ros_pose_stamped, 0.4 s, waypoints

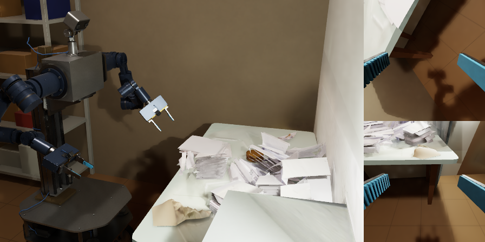R 380 -422 124, 93 1 -37, 1 -100 -2, 92. L 447 328 87, 61 10 -78, -59 -61 -54, 92. Base. Camera 1318 -1707 915, -33 88 -34, 94 35 0
right_pose: {position: {x: 0.3803, y: -0.4215, z: 0.1241}, orientation: {x: -0.828, y: 0.001, z: -0.561, w: 0.009}}
right_gripper: {position: 0.0915}
left_pose: {position: {x: 0.4467, y: 0.3284, z: 0.0872}, orientation: {x: -0.854, y: 0.403, z: -0.272, w: 0.186}}
left_gripper: {position: 0.0919}
base: {forward: 0.0000, left: 0.0000, turn_left: 0.000}

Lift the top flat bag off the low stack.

right_pose: {position: {x: 0.3806, y: -0.4218, z: 0.1211}, orientation: {x: -0.827, y: 0.001, z: -0.562, w: 0.009}}
left_pose: {position: {x: 0.4375, y: 0.2835, z: 0.0925}, orientation: {x: -0.729, y: 0.550, z: -0.314, w: 0.259}}
left_gripper: {position: 0.0906}
base: {forward: 0.0000, left: -0.0001, turn_left: 0.000}
